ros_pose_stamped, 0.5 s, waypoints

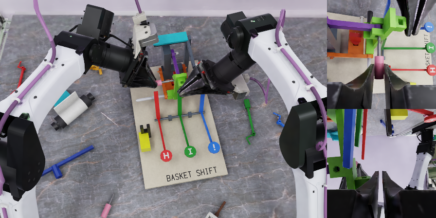R 377 -39 167, -26 66 -71, -96 -27 9, 5. L 413 40 166, 3 -87 -50, -94 -19 27, 14. Camera 5 6 868, 42 1 -91, 0 -100 -1
right_pose: {position: {x: 0.3769, y: -0.0395, z: 0.1674}, orientation: {x: -0.727, y: 0.571, z: 0.328, w: 0.193}}
right_gripper: {position: 0.0052}
left_pose: {position: {x: 0.4135, y: 0.0404, z: 0.1663}, orientation: {x: 0.709, y: -0.495, z: 0.301, w: 0.401}}
left_gripper: {position: 0.0135}

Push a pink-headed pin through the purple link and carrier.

right_pose: {position: {x: 0.3771, y: -0.0394, z: 0.1675}, orientation: {x: -0.728, y: 0.571, z: 0.327, w: 0.193}}
right_gripper: {position: 0.0051}
left_pose: {position: {x: 0.4165, y: 0.0402, z: 0.1626}, orientation: {x: 0.703, y: -0.500, z: 0.307, w: 0.402}}
left_gripper: {position: 0.0000}
